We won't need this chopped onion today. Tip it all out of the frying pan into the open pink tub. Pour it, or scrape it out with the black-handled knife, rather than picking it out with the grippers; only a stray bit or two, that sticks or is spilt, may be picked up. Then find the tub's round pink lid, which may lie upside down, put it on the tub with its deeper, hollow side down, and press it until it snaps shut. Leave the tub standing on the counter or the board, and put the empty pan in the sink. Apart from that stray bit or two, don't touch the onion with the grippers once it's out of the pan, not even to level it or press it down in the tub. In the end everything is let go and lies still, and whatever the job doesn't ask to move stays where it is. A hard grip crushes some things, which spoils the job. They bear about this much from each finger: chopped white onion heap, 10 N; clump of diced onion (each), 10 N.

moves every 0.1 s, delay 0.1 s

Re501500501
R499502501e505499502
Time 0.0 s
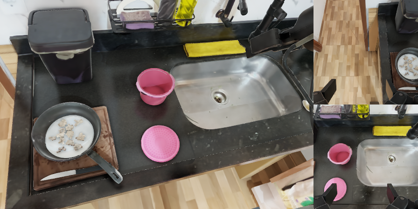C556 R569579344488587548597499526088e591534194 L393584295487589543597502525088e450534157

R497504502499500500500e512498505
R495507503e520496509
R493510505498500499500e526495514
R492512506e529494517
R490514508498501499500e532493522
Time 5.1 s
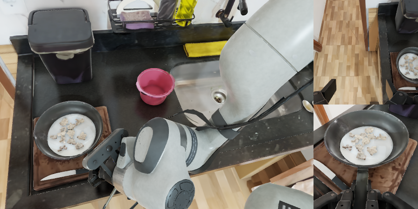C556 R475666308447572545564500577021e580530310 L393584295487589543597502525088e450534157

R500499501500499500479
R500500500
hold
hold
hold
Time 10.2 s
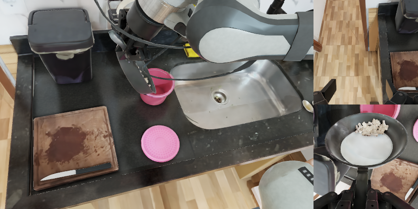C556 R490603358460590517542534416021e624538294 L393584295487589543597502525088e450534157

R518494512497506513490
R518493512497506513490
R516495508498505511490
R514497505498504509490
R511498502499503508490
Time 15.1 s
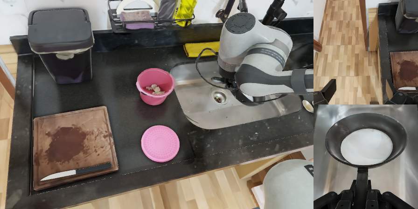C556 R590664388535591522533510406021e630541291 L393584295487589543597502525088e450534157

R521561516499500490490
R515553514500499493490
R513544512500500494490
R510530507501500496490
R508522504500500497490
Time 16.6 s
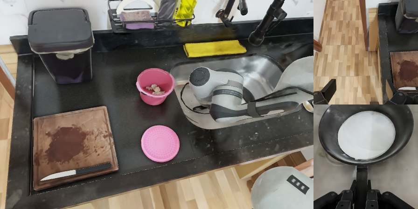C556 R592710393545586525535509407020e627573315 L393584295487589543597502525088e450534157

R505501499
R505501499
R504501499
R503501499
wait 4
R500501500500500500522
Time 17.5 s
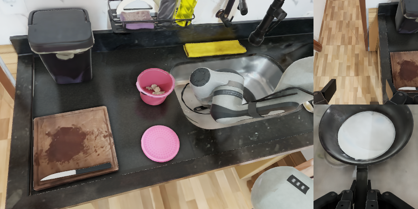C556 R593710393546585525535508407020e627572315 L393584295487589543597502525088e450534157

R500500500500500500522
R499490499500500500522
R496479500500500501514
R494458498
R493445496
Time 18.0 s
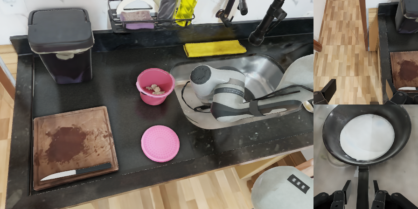C556 R592705393546585525535509407042e627568313 L393584295487589543597502525088e450534157

R489435488
R486434482
R483434477
R482434477
R472442475497498503482
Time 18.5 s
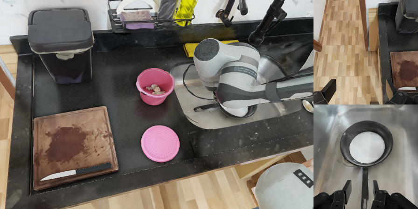C556 R585673387546585525535509407042e626547302 L393584295487589543597502525088e450534157

R463450474495497505482
R452461473493496508484
R446466472492495509495
R441477467490495510500
R441484465490494510500
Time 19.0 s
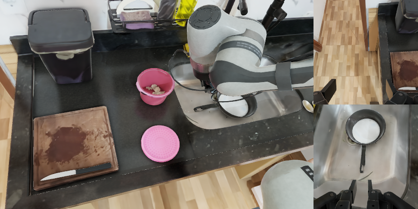C556 R561651373533593519540504409024e624536293 L393584295487589543597502525088e450534157

R440491463490494511500
R439492462490494511500
R444505458489493510500
R447516456489492510500
R455528460490493509500
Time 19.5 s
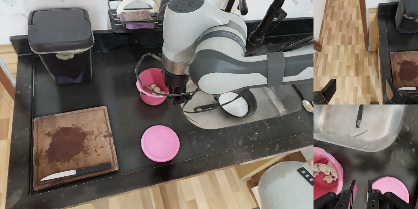C556 R531649352513599503551496414024e623541300 L393584295487589543597502525088e450534157

R461532468492495508500
R478535484496498504500
R490537495
R499522502
R498506502
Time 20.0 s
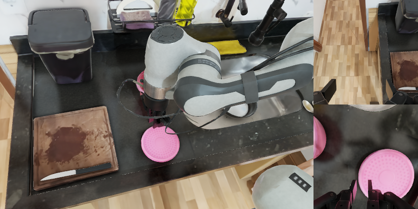C556 R518666341505600494557492418024e619549310 L393584295487589543597502525088e450534157

R498496502
R500497501
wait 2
R499505499
R498512498
R498516499
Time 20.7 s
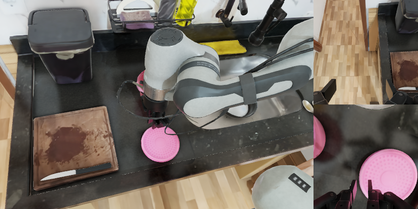C556 R518668341505600494557492418024e619550311 L393584295487589543597502525088e450534157

R497515500
R498510502
R498507501
R498506501
R498506501
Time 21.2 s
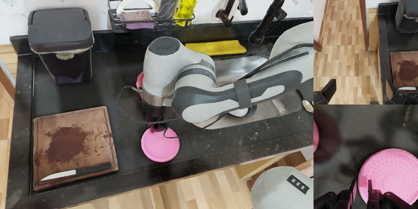C556 R517673341505600494557492418024e618553314 L393584295487589543597502525088e450534157

R498506501
R498506501
R499504501500499501476
R499502501500499501476
R499502501500500501479
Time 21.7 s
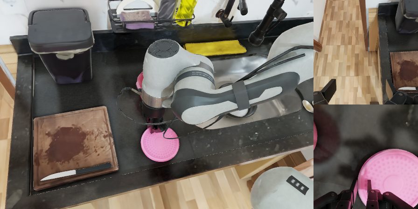C556 R517675341505600494557493418016e617553314 L393584295487589543597502525088e450534157

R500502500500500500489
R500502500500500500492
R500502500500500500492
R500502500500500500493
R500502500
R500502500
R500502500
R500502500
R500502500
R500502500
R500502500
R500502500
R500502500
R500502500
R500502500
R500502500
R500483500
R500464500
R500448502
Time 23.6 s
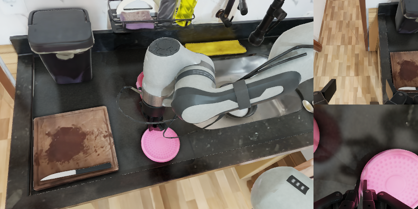C556 R517671341504600494557493418007e618553313 L393584295487589543597502525088e450534157

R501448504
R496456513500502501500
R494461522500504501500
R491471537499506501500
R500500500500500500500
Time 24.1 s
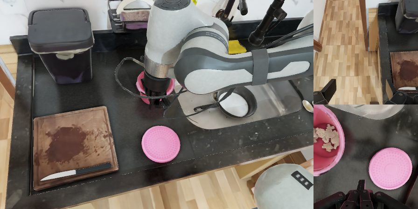C556 R515648349502600495553494415000e621546307 L393584295487589543597502525088e450534157

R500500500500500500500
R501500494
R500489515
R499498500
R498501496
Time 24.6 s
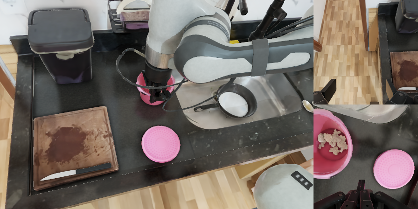C556 R515647351502600494552494415000e620546307 L393584295487589543597502525088e450534157

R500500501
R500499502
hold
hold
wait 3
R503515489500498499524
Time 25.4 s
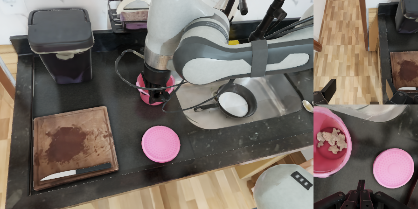C556 R515647351502600495552495415000e620546307 L393584295487589543597502525088e450534157

R506530478499496499524
R506540475500496500522
R505538481500497500512
R503534489
R499532494
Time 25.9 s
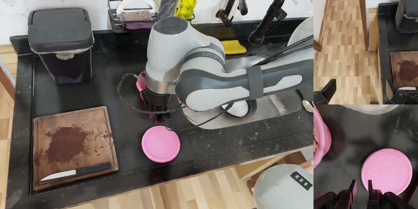C556 R518662341504600494557493418024e620548308 L393584295487589543597502525088e450534157

R498525500
R499520501
R499513501
R499510500
R499507500
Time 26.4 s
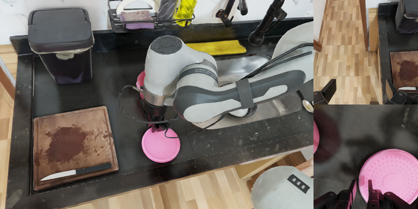C556 R518672340504600494557493418024e618552313 L393584295487589543597502525088e450534157

R499507500
R498507500
R498507500
R499504500500500500476
R500502499500500500476
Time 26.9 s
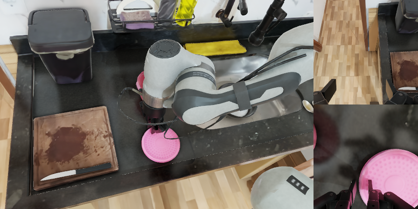C556 R518675341504600494557493418023e617553314 L393584295487589543597502525088e450534157

R500502499500500500478
R501503499500500500489
R501503499500500500492
R501503499500500500492
R501503499500500500493
R501503499
R501503499
R501503499
R501503499
R501503499
R501503499
R501503499
R501503499
R501503499
R501503499
R501503499
R501503499
R501495499
R501487499
R501464499
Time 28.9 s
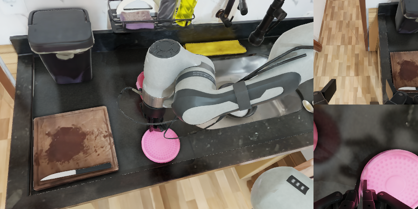C556 R517674341504600494557493418007e618552313 L393584295487589543597502525088e450534157

R502447499
R501444507499501500493
R499453514499503500493
R493468532499506500493
R490476543499508499493
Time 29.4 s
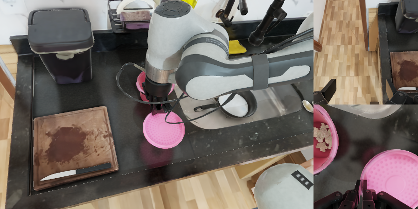C556 R517651346503600494554494416007e620546307 L393584295487589543597502525088e450534157

R486488558499511499493
R483495566499512499493
R483498570500513500493
R483497569499513500493
R487497556499510500493
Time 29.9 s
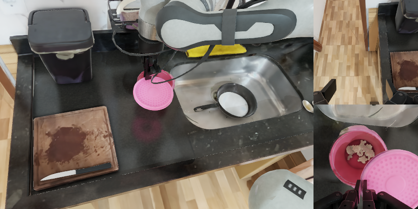C556 R509645378502600494535494406007e607548317 L393584295487589543597502525088e450534157

R489499544499508499493
R494500520499504499493
R499501505
R502502497
R502501499
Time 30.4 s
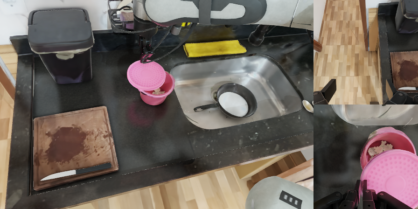C556 R506644393503600493526493404007e597553323 L393584295487589543597502525088e450534157

hold
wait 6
R511505503
R521510506
R524513507
R518513505
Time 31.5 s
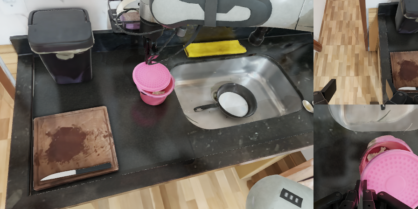C556 R512646394502600492526492404007e600554323 L393584295487589543597502525088e450534157

R508511503
R504510502
R501511502
R500511501
R499506502501500500517
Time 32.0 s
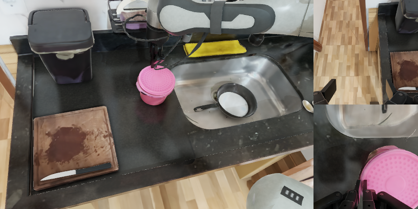C556 R516652395502600492526492404007e603555322 L393584295487589543597502525088e450534157

R499502501501500500517
R500495501501500500517
R500490501500501500507
R504485488502501500500
R508485474503500500500
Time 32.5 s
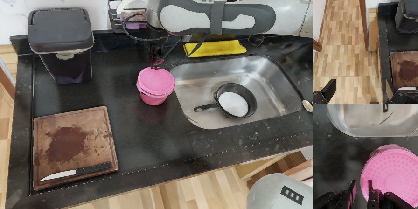C556 R515650395502600493526493404024e605555321 L393584295487589543597502525088e450534157

R511491461505500501500
R513497459506500502500
R507509474504500502500
R503516490
R499516503
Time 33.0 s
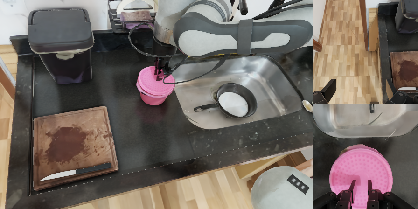C556 R520648379500600500526500403023e615547312 L393584295487589543597502525088e450534157

R497512502
R499508501
R500508502
R500510501
R500512501
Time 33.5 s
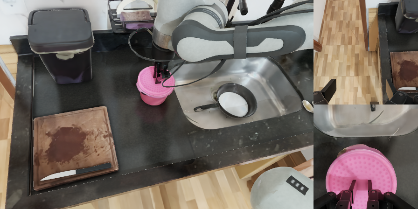C556 R519653379499600500526500403023e615549313 L393584295487589543597502525088e450534157

R500511501
R500510501
R500506501
R500506500
R500506500
R500506500
R500506500
R500506500
R500491500
R500476500
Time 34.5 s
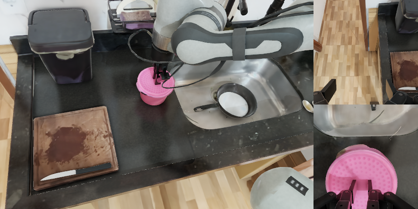C556 R519654379499600500526500403023e614549313 L393584295487589543597502525088e450534157

R497460493500500499540
R495454487500500499540
R492462483500500499540
R494471485499501500540
R497487492499501500540
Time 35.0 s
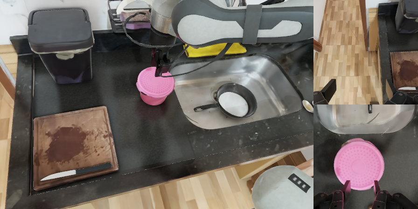C556 R516635375500600500526500403050e615542308 L393584295487589543597502525088e450534157

R500497498500500500533
R501503501500500500523
R500502501500500500514
hold
hold
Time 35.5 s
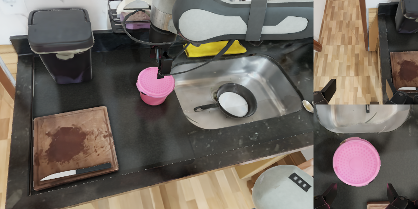C556 R516633373500600500526500403088e615541307 L393584295487589543597502525088e450534157

hold
hold
hold
hold
hold
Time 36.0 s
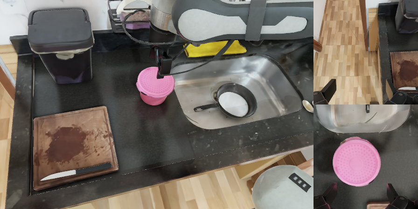C556 R516633373500600499526500403088e615541307 L393584295487589543597502525088e450534157

hold
hold
hold
hold
hold
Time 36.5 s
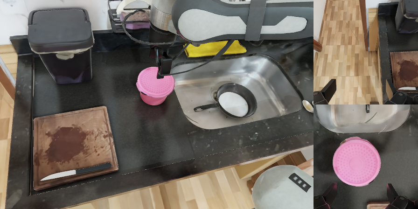C556 R516633373500600499526500403088e615541307 L393584295487589543597502525088e450534157

hold
hold
hold
hold
hold
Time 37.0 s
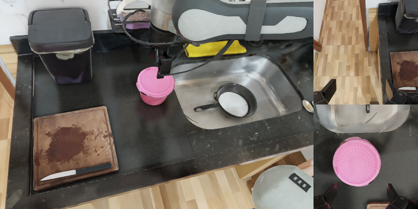C556 R516633373500600500526500403088e615541307 L393584295487589543597502525088e450534157

done
